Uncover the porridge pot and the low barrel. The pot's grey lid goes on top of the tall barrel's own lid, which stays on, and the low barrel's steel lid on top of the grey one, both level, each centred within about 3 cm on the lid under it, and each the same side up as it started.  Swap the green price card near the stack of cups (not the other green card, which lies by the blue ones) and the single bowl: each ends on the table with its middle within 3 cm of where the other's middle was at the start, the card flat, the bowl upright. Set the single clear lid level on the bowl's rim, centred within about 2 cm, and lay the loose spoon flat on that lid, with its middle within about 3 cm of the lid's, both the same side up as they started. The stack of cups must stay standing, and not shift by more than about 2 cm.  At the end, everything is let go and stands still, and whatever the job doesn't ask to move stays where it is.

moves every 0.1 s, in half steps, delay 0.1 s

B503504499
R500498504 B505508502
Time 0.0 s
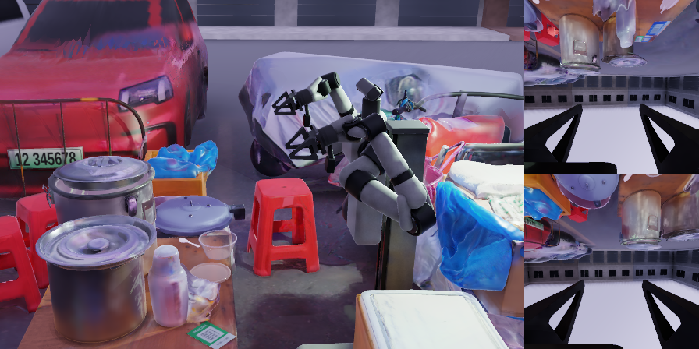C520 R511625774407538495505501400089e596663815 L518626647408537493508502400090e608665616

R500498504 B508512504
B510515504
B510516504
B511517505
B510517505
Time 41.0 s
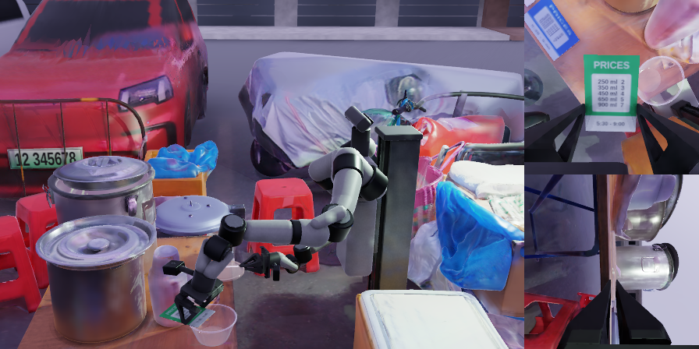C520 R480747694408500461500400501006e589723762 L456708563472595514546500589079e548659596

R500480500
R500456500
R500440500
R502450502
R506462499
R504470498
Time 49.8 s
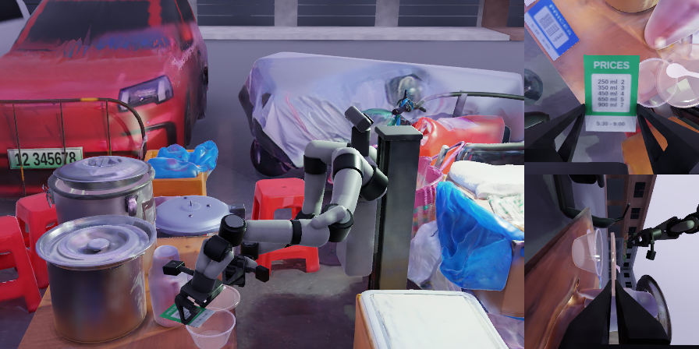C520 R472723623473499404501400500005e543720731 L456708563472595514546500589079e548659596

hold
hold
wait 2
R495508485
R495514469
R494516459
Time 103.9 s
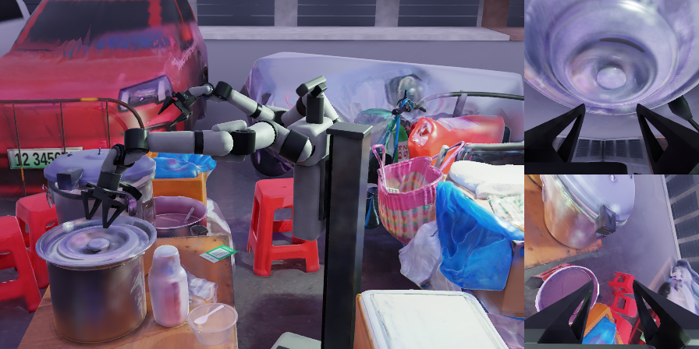C520 R406638783429560464430433526060e523648814 L388664604471591470574501432080e484614634

L499554498501502497495
L500546500
L498524501
L499518498
L499520498
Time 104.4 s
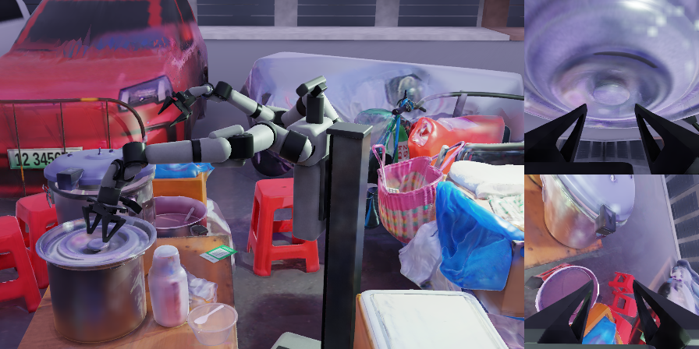C520 R406638783429560464430433526060e523648814 L387674603472591471573501431075e483618634

L502524499
L504522498
L501516502
L500514500
L501518502
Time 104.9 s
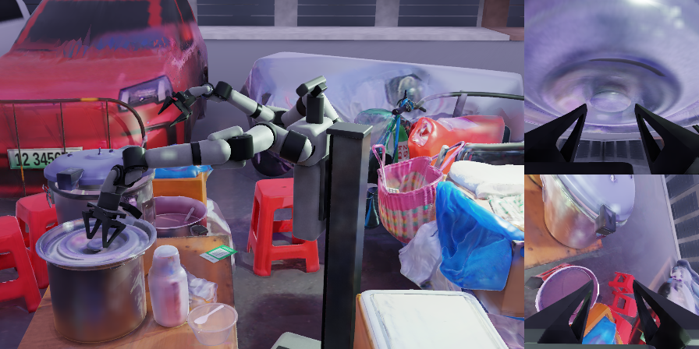C520 R406638783429560464430433526060e523648814 L387677603472591471573501432075e483618634

L502518499
L502512499500500500460
L502506499500498500460
L503504501500500500460
L501504502500500500460
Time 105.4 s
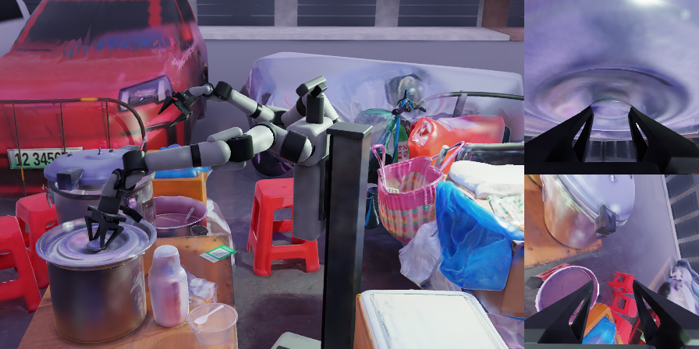C520 R406638783429560464430433526060e523648814 L387680603471591471573501432051e483619634

L503504501500500500460
L503504501499498498460
hold
hold
hold
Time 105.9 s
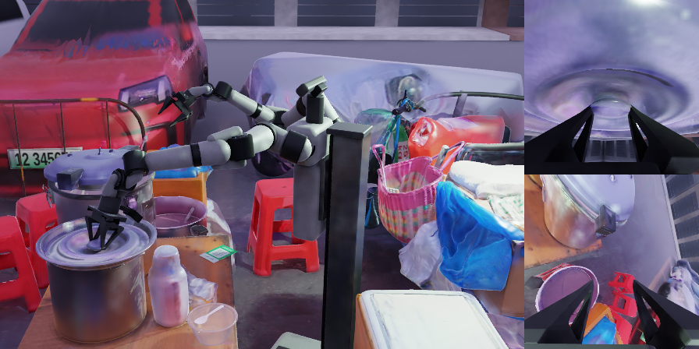C520 R406638783429560464430433526060e523648814 L387680603471591470573501432051e483618634

hold
R500486500e500482500 L500486500e500486500
R500472500e500468500 L500472500e500472500
R498458501e499460498 L502466499e500460500
R498456501e498458496 L504460491e501454497
R497456499e498454496 L496446497e504448494
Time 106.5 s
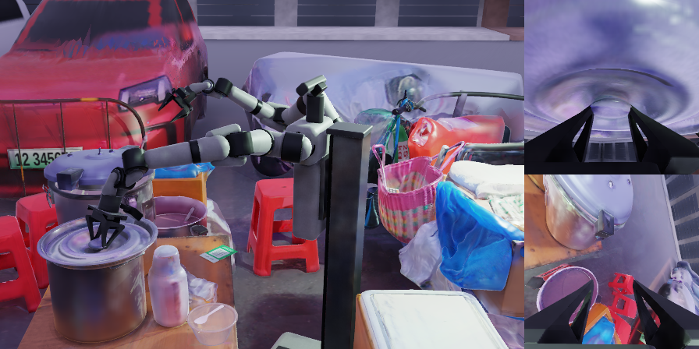C520 R407633782429560463430433526060e523644814 L388679603474592470574499433051e482616635

R498456501e500456496 L492440502e504446494
R498470501e500468496 L492454506e504458494
R496470502e500468496 L491452504e504458494
R496468502e500466496 L491450504e502458495
R496460502e500458496 L493442504e503450496
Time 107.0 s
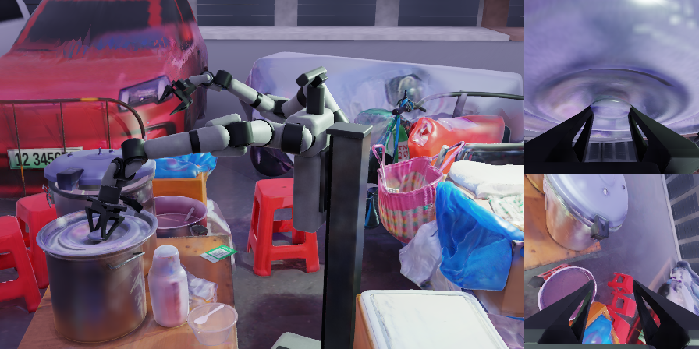C520 R407627783429560463430434526060e523636814 L389672603475592470574499433051e482609635

R497454499e498456496 L490438503e504446494
R497454499e500454496 L490438503e504444494
R498456501e500454496 L492438502e502446495
R498456501e498454496 L492436502e503446496
R497458499e498456496 L492440502e503448496
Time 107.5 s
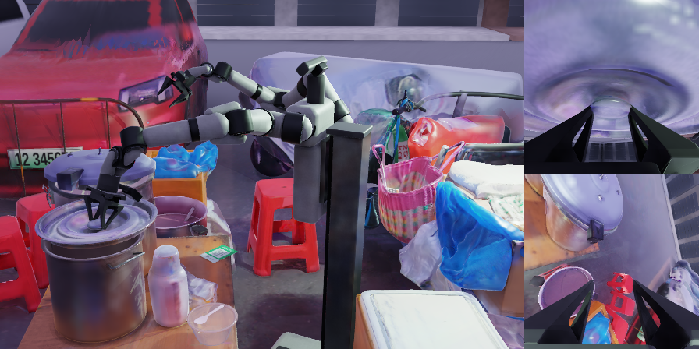C520 R407618783429560463430434526060e523628814 L388664603475592470574499433051e482600634

R497460499e497458495 L492448502e504452494
R498472501e498472496 L490456503e503466496
R498488501e498488496 L491470504e504480496
R497494499e497494495 L495484503e504486494
R497496499e497494495 L493484504e504488494
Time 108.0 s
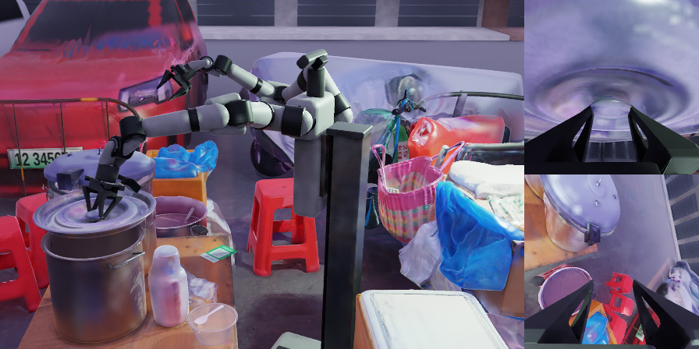C520 R407613783429560463430433526060e523623814 L388658603474592470574499433051e482595635

R497496499e497496495 L492482502e502488495
R497496499 L492480502
R497496499 L493484504
L496492502
L498494501
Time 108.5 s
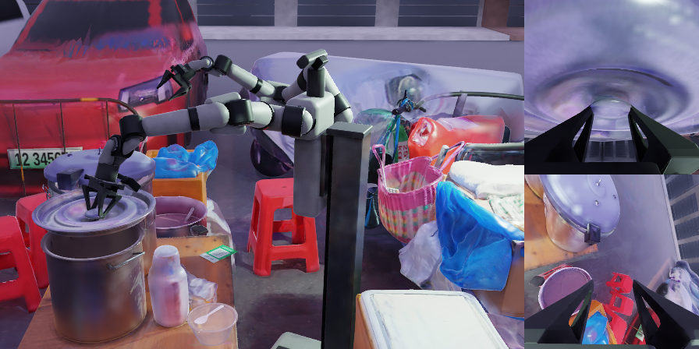C520 R407613783429560463430433526060e523623814 L388657603473591470574499433051e482594635

L498494501
hold
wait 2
L499468503501506502490
L498438501499510503490
L495400498496512506490
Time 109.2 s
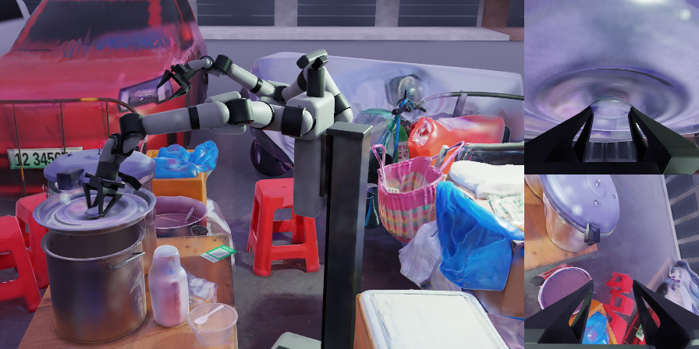C520 R407613783429560463430433526060e523623814 L388653604472592472571500429051e483593635

L494384496495514507490
L494400514494516505490
L495428530494516501490
L493466562496520496490
L483482587496522497490
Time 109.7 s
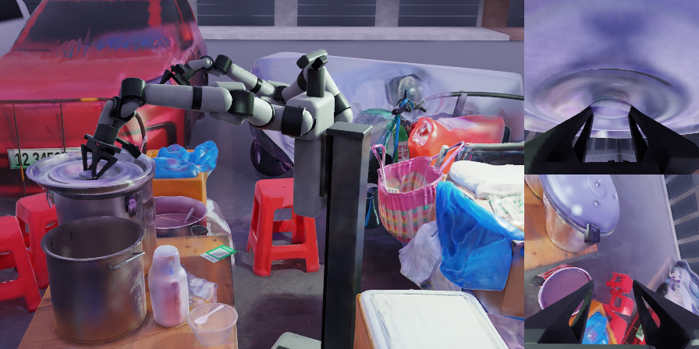C520 R407613782429560463430433526060e523623814 L385630610463589475560502420051e483588637

L482504603495524494490
L476504613496524496490
L474508614495522494490
L476516608494520492490
L477520610494520492490
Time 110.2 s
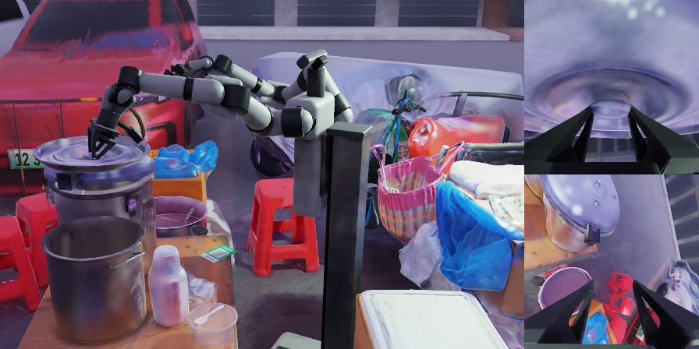C520 R407613782429560463430433526060e523623814 L379628642460590482538498407051e479585644

L475516611496522496490
L472510614496522497490
L471506613496522496490
L471508613496522496490
L472512614494522496490e453522586
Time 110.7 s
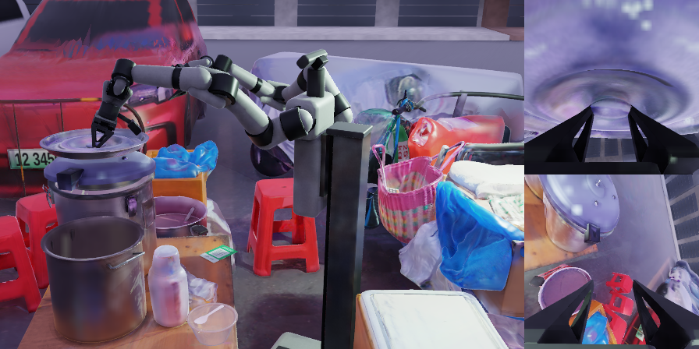C520 R407612782429560463430433526060e523623814 L372629670460591488520496402051e471583658

L477520606496520496490e457532580
L480528595496516496490
L487538567496508497490
L494538550
L494526528
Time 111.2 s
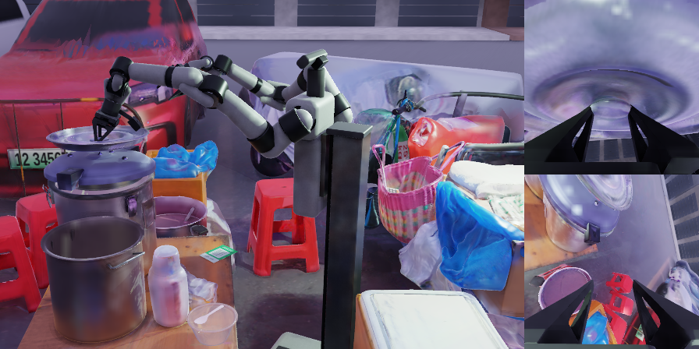C520 R407613783429560463430433526060e523623814 L368633696460592492503493400051e462588675

L494518514e494520501
L494508501e495518498
L494504492
L492500479498494501490
L493498481498494501490
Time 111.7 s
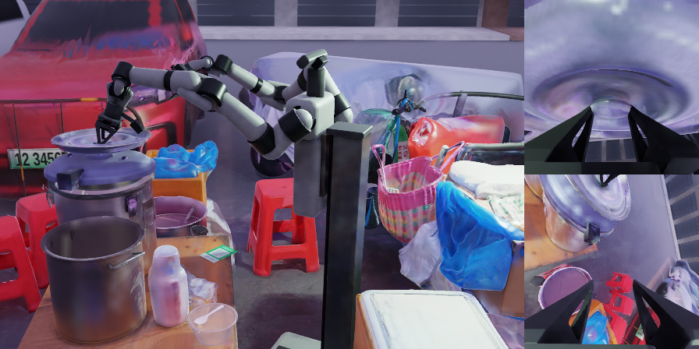C520 R407613783429560463430433526060e523623814 L368637702461592493503494400051e461590676

L495500482
L499502494
hold
hold
L498498496
L498498496
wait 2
L499516498
L498534496499498503490
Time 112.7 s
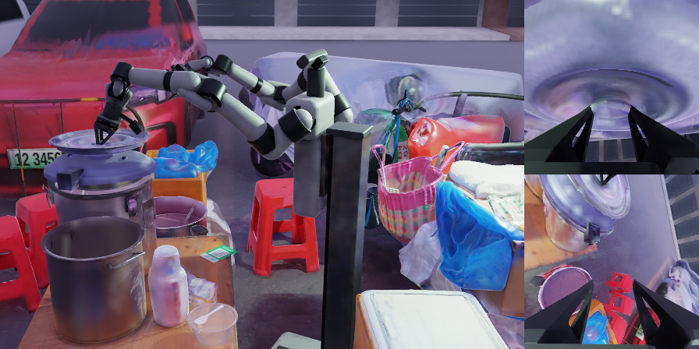C520 R407613783429560463430433526060e523623814 L367637700460591492505493400051e461591676

L502540499
L504534498
L500512500500500500522
L501502502502502499522
L502500504502502499520
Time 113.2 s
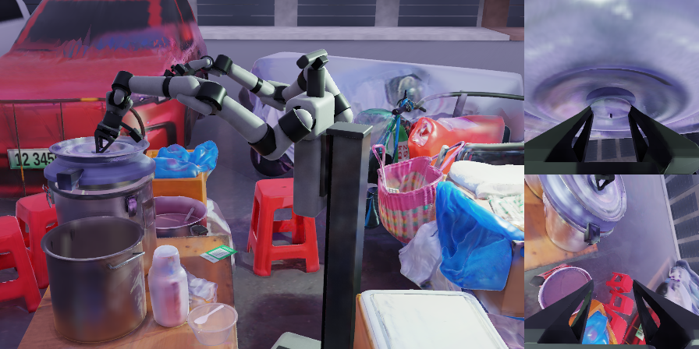C520 R407613783429560463430433526060e523623814 L367643699460591490507492401060e461592673

L504504503
L506508504
L507506505
L505504502
L505478502
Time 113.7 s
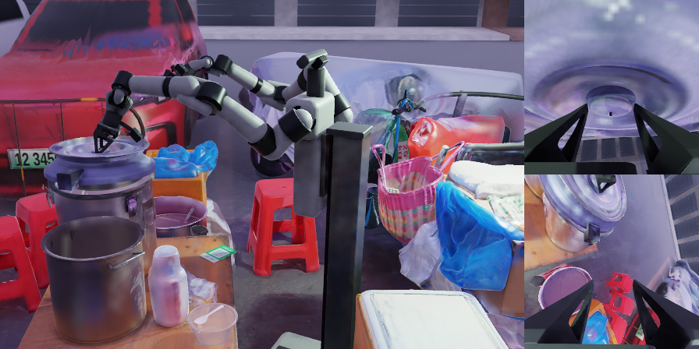C520 R407613783429560463430433526060e523623814 L367643699459591491507493400072e462592672

L504452500
L533428508
L561422514
L572428522e542460427
L564436511e536478435
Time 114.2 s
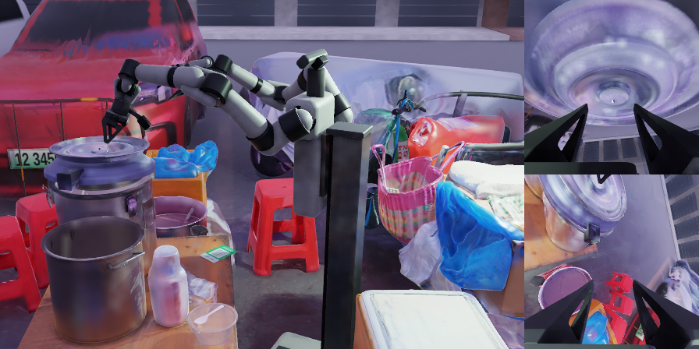C520 R407613783429560463430433526060e523623814 L378630703460591490505492400072e467584666

L548458507
L538474505
L520482504
L507492501
L500496500
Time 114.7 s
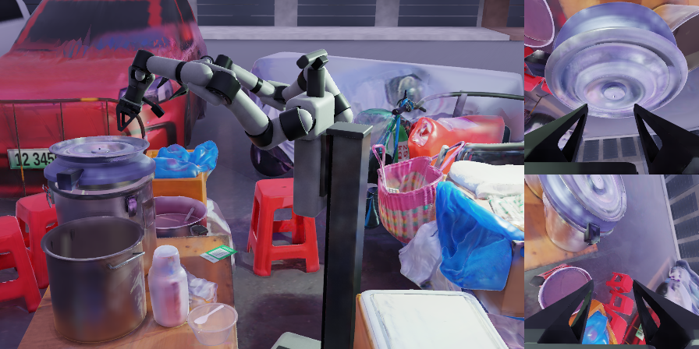C520 R407613783429560463430433526060e523623814 L385624704460591491505493400072e472581658

hold
hold
hold
hold
hold
hold
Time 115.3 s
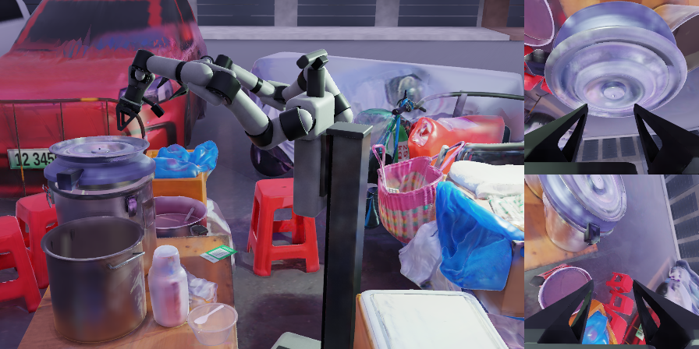C520 R407613783429560463430433526060e523623814 L385624704460591491506493400072e472581658

hold
hold
hold
hold
hold
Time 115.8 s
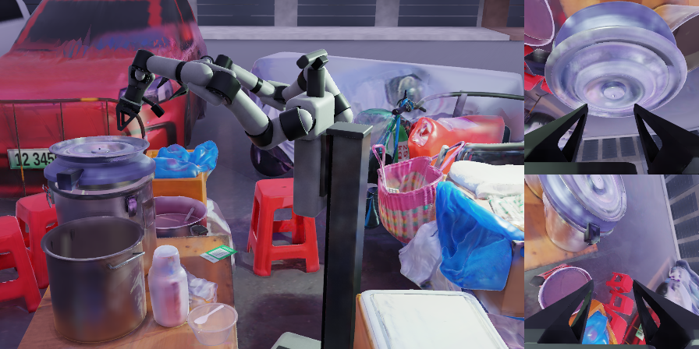C520 R407613783429560463430433526060e523623814 L385624704460591491506493400072e472581658

hold
hold
hold
hold
hold
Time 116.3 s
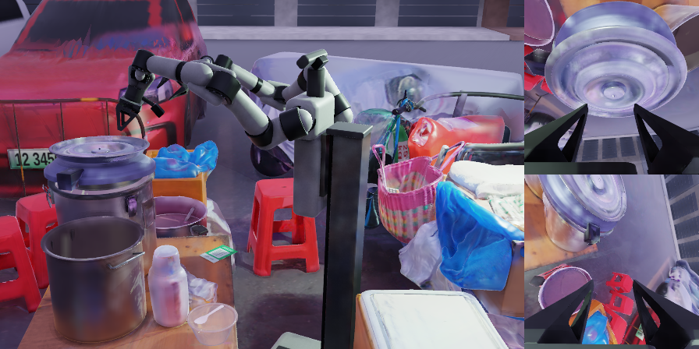C520 R407613783429560463430433526060e523623814 L385624704460591491506493400072e472581658

done
